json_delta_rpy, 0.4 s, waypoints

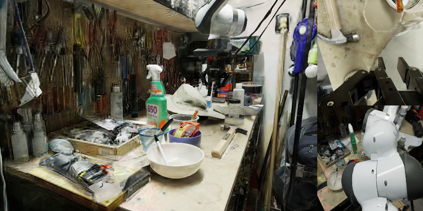R 526 -418 142, 6 10 -99, 98 -20 4, 27. Camera 306 488 266, 46 -87 -19, -89 -46 -2

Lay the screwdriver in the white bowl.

{"arm": {"position": {"x": 41.6, "y": 79.8, "z": -3.4}, "rotation": {"roll": -5.9, "pitch": 1.0, "yaw": -0.3}}}
